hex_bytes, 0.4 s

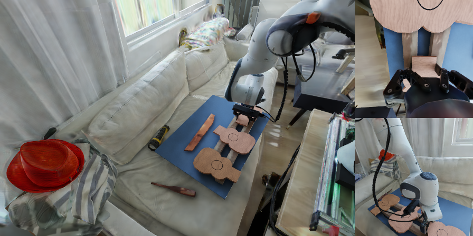R 376 770 762, 1 100 0, -81 1 59, 72. Camera 856, -5 68 73, 100 7 0

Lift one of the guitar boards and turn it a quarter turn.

7F97FB7FD800800800000
